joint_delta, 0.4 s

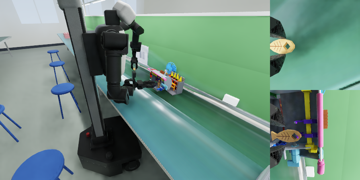R joints 2 -18 65 -92 -2 -18 -71, 361 -23 114, 99 -11 -3, -11 -99 -1, 40. L joints 70 158 -33 -88 51 -15 5, 336 591 31, 6 25 -97, -96 27 0, 33. Camera -78 -940 647, 23 83 -51, 96 -27 0

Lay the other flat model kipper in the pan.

R500500500500500500500501 L490503494493498498502489
